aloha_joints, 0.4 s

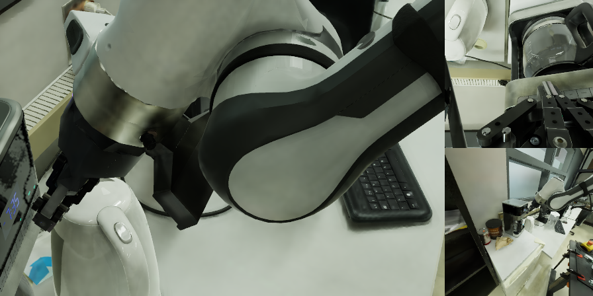R joints -2 10 1 -122 -8 164 13, 692 0 270, 53 -2 -85, 9 100 3, 0. Camera 441 442 711, 14 -79 -60, -98 -18 0
[-0.031, 0.177, 0.025, -2.137, -0.131, 2.863, 0.234, 0.00]

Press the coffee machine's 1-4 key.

[-0.019, 0.202, 0.008, -2.097, -0.175, 2.839, 0.250, 0.00]
